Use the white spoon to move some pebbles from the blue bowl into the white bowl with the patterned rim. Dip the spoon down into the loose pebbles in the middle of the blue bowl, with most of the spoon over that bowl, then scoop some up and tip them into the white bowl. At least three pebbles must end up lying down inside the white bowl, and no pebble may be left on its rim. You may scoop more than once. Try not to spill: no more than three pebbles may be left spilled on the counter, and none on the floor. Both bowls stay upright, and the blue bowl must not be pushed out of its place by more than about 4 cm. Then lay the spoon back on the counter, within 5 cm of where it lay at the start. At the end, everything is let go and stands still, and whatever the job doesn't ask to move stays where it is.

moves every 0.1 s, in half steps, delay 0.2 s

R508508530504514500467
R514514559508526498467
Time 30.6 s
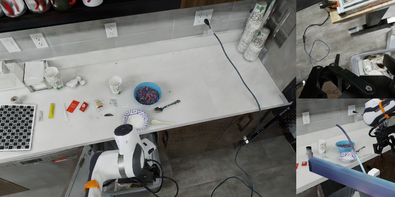C557 R495758308523592469403525503087e472656216

R524524597512544497470
R530530624515556498480
R536534641516562500489
R539536651516564500500
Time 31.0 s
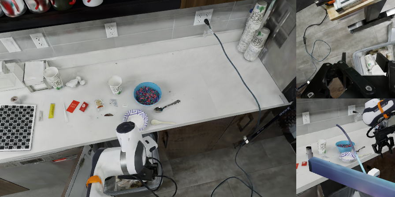C557 R497761316520594472405526519056e472656224

R540536652515566498500
R539536653515566498500
R539536653515566498500
R539536653516566500500
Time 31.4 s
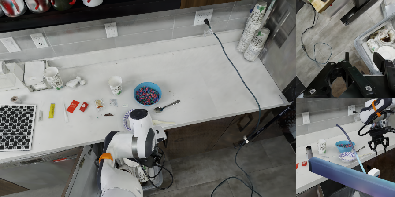C557 R501765333513596475414524545054e473656239

R539536653518566499500
R540534652517566497500
R540534652517566497500
R539536653517566497500
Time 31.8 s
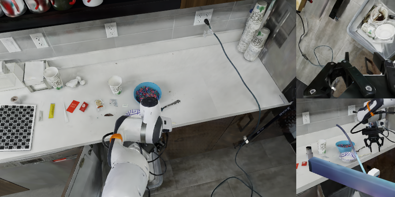C557 R506770353507598481433519572054e476661256

R540536655518566499500
R541538654518564499500
R541538654518564499500
R541538654518564499500
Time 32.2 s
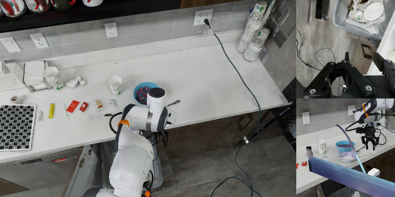C557 R511775373504599489459512591054e478668271

R538536645518560499500
R536532637515556498500
R527524598511538498500
R518514563507524500500
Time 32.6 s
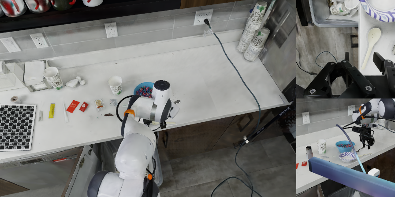C557 R516780394504600497492503600054e480679284

R510506536504512502500
R506498522502508503500
R505496513501506502500
R503496510
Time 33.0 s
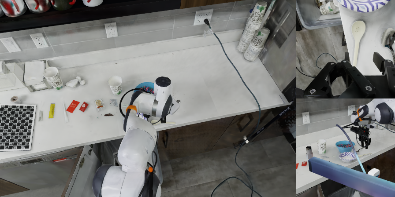C557 R518783401505600500499501600054e481684290

R503500505
hold
hold
hold
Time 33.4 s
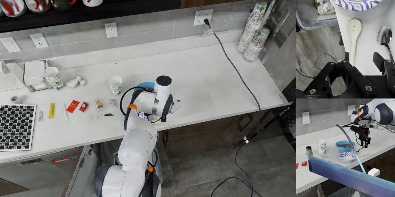C557 R519782403504600501502499600054e481685290

hold
hold
hold
hold
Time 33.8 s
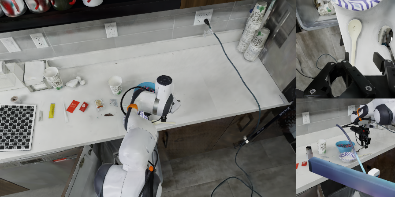C557 R519782403504600500502500600054e481686291

hold
R508512498501500497475
R517526497500498496475
R530550496500498488478
R539566496501496486488
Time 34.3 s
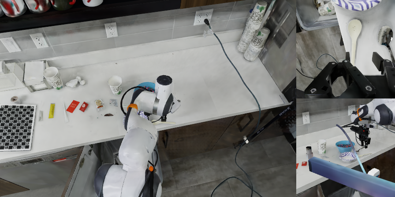C557 R519782403504600499502500600046e481686291

R537562499503496485500
R530560499504496486500
R521552500502496487500
R515540498503496489500
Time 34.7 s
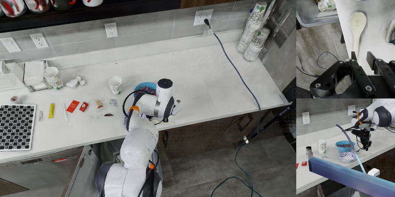C557 R523790402507600498502502600029e482689293

R511536498504496491500
R508530498504498491500
R505528497503498494500
R505522497503498494500
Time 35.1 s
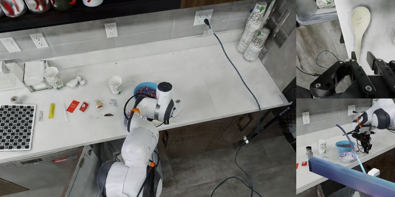C557 R524796402509600498502502600029e482692295

R503520498503498494500
R504520500503498494500
R504520500503498494500
R504522500505496493500
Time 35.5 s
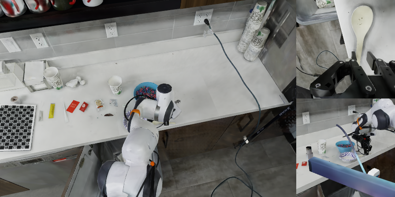C557 R525799402509600498502502600029e482693296

R504518500505496493500
R503518498503496494500
R502518496503498494470
R502518496503498494470
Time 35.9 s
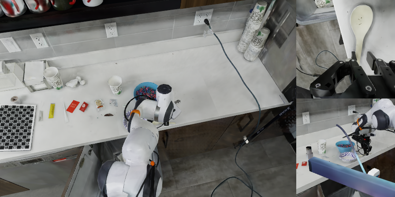C557 R525800402509600498502501600029e482693296

R501518495501498495474
R502518492501496495483
R501518490500498496489
R501518490500498496489
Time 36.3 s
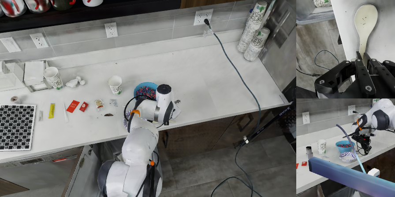C557 R525800403510599500502500600010e482693296

R501518490500498496489
R501518490
R501518490
R501518490
R501518490
R501518490
R501518490
R501518490
R501518490
R501518490
R501518490
R501518490
R501518490
R502500496500494493490
R504482502502488492490
R505446516502478487490
R506408526503470485490
R501380546505460481490
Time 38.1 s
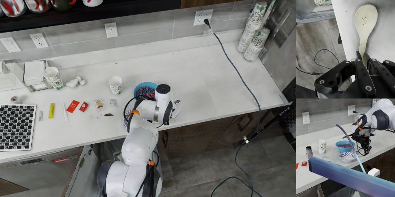C557 R525800403512599499500501600010e482693296

R497366555505454481490
R489384560505450481490
R483408566507448480490
R479436570507448480490
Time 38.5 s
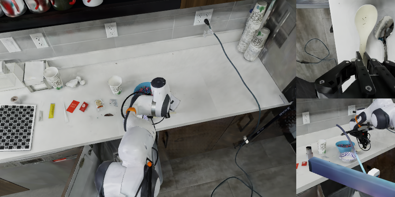C557 R525786411520598506482497598010e480691295

R475452577509446481490
R472464586514446480490
R470472592517446481490
R467478591516446479490
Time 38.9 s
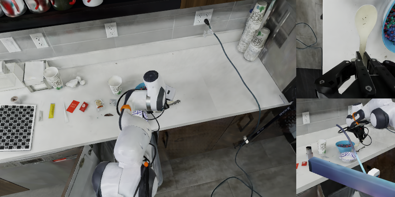C557 R521776420525596515460496591010e478691295

R466480592516446479490
R461478592516446479490
R458476591517444481490
R456476588518444480490
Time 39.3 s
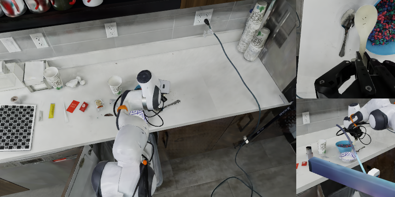C557 R516773432528592529438494579010e477693297

R457476585518446480490
R472480563513460483490
R475482556513464486490
R477480553511466487490
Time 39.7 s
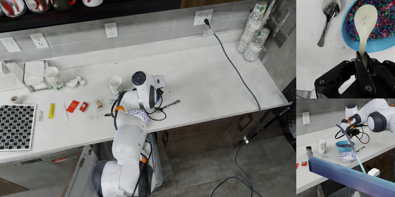C557 R509771442526587542421495561010e477696299

R476480551511466487490
R482482545510472489490
R484482540510474489490
R486484536508476490490
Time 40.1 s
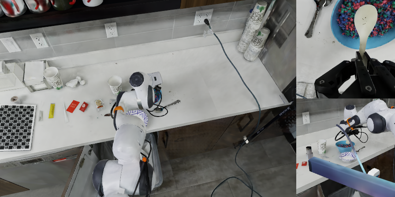C557 R505770448524584549412497548010e477699300

R487484533509478492490
R489484532509480492490
R488484530509480492490
R488484530508480490490
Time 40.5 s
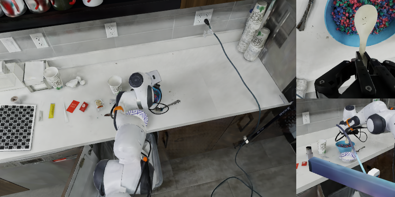C557 R502769451522582553409498541010e477700301

R490486527508482493490
R493486523506486494490
R497488518506490494490
R500486516506492494490
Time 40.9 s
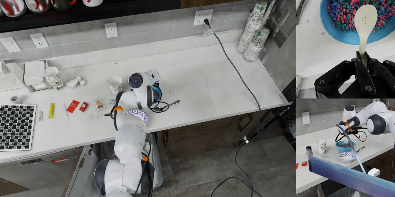C557 R501769453521581555407499536010e478701301

R499488514504492495490
R499488514505492497490
R500490512505494497490
R501494509
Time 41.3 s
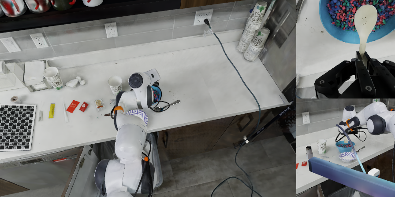C557 R501768454520580556406500534010e478702301

R500498504
hold
hold
hold
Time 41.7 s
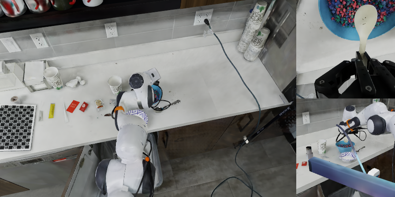C557 R501767455520579558405500533010e478702302

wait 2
R504502511506500499490
R509506523513500495490
R512512537521500492490
R517518545527502491490
R518524547529504490490
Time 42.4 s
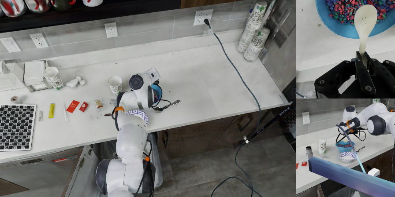C557 R501767458520575563405500531010e479704303

R514528548531504489490
R506532538527504491490
R501536530523504491490
R497532518516504495490
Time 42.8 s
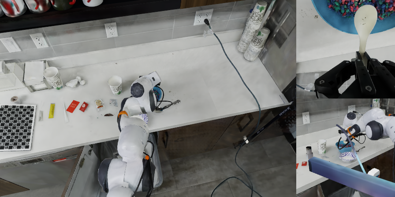C557 R504771463523566571405500531010e478710305

R497526511511504496490
R499520505508504498490
R501516502508504498490
R501512497504504500490
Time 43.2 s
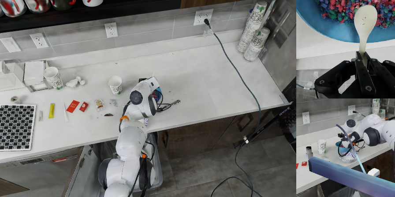C557 R504778465525560576405500531010e477717307

R500512496500504500490
R499510494497504502490
R499508491493506504490
R498510489491506505490
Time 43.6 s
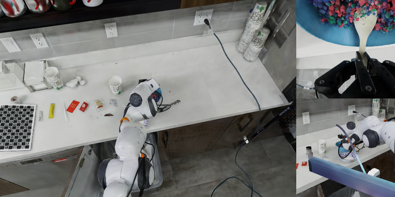C557 R503780465525559577405501530010e476718307

R496512486487506505490
R498512485485504506490
R497510483485504506490
R498508480484504505490
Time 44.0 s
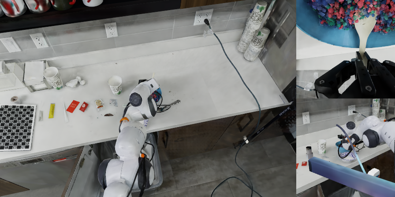C557 R503781465525560576405500531010e476718307

R499508478484504505490
R498508476483504503490
R498508476483502503490
R497508474484502505490
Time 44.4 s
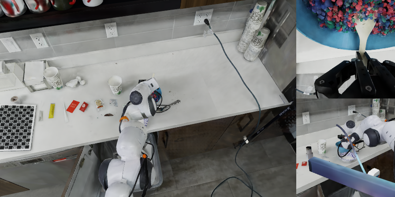C557 R503781465524563574405499531010e477718307

R497506471486502504490
R496506470486504504490
R495508468488504503490
R495510464486504504490
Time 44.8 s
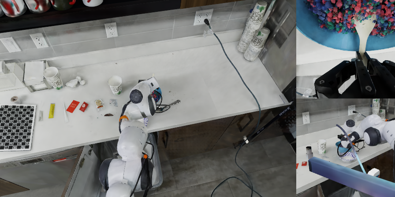C557 R502782464523565572405499531010e478717307

R493510460486502504490
R492510458486502504490
R491510457486502504490
R493510456486504504490
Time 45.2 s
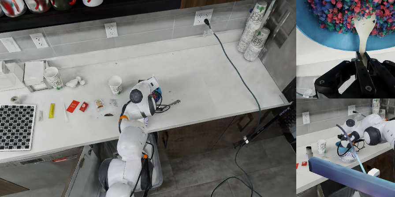C557 R502782463523566572405499531010e478716307

R493510456486504504490
R493510456485504502490
R490510455485502502490
R490510455485502502490
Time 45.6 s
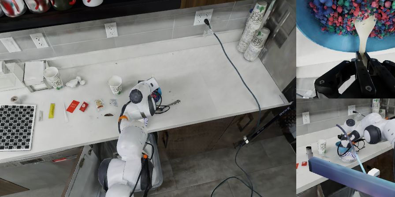C557 R502782462523567571405499531010e477714306

R490510455485502502490
R492510458478504506490
R494510462472504507490
R497508467467502510490
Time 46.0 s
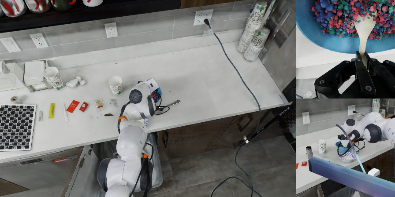C557 R501782461522568570405499531010e477712306

R499504475465502511490
R500492479469502511490
R497482483475502508490
R494474485481500507490
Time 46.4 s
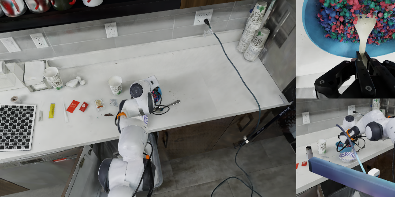C557 R501783458520577560405500532010e479711305

R492468486483500507490
R490456483485500506490
R489444477485502506490
R487440473487502505490
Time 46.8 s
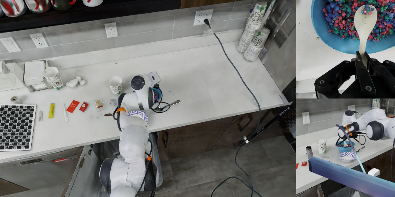C557 R501779457519582554405501532010e480711305

R486440471488500507490
R486458471490500506490
R489476474490500506490
R490494476489500504490
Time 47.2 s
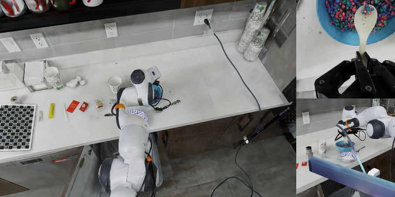C557 R501770456518583552405501532010e480709304

R491502477490500503490
R490502478491500505490
R489500481491500505490
R492498482493500504490
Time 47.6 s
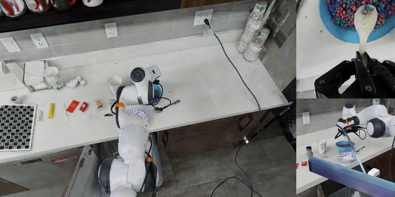C557 R501768456518584551405501532010e480707304

R494496485
R496496489
R498500492
R499504494
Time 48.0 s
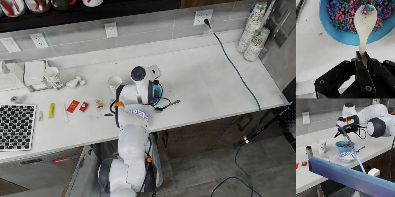C557 R500768454516586549405500532010e480707303

R498504497
R499504498
hold
hold
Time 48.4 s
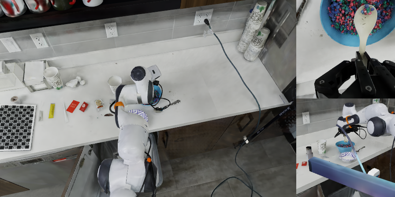C557 R500768453516586548405500532010e480706303

R499498503
R500498504
R500498504
R502498503
R502498503
R502498503
R502500503
R502500503
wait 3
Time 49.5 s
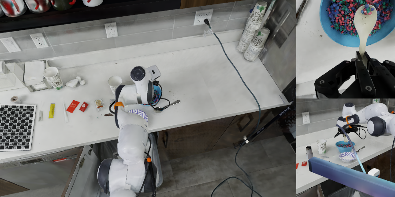C557 R499768453516586548405500532010e479705303

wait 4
R502508483495510503490
R503512466488520507490
R503520438480530509490
R502520413471538514490
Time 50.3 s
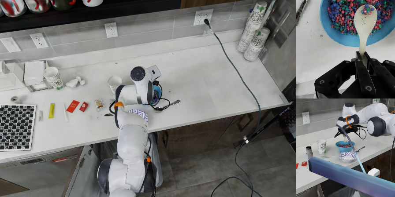C557 R500769453517586548406499535010e479705303

R502518397471544514490
R502512388471548514490
R503508382478552510490
R503506378483554507490
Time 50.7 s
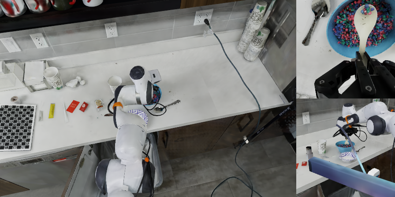C557 R501773444519591536413498550010e478702301

R502506376489556504490
R500506373494558501490
R497504376499554491490
R495500385504550484490
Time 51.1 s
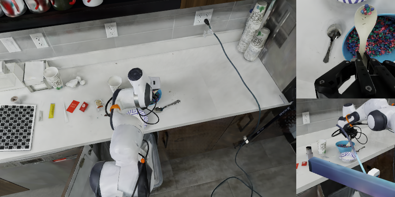C557 R502776429524594524433498574010e474692296

R489500402513542474490
R485500419516536468490
R482502437519528461490
R480502449520524458490
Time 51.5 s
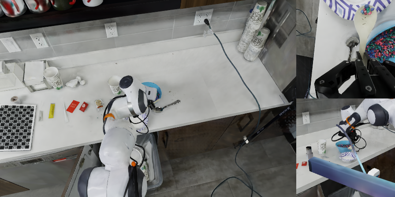C557 R503776416540589520452502588010e467683290

R478502462522518455490
R478502471522516455490
R477500476523514452490
R477500481523512452490
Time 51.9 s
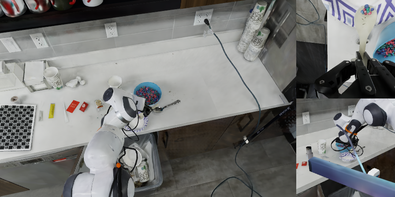C557 R501777410559578522463502593010e459681286

R479492487520510451490
R476484495517506450490
R475478501516504451490
R474474503516502451490
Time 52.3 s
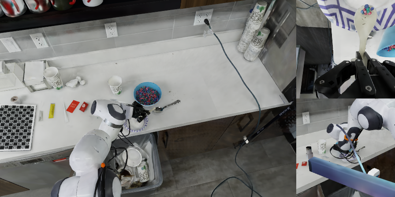C557 R498778406575561525468500595010e449682284

R482476508511500463490
R482478508512500465490
R483478510511498468490
R483476510510498466490
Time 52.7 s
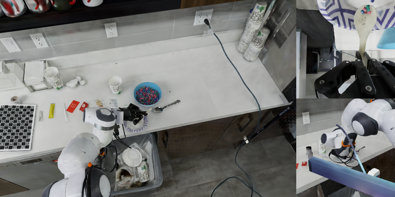C557 R494777404585544527470500595010e441685284

R482480513507498473490
R479482512509498472490
R478480513511498471490
R476480514511498471490
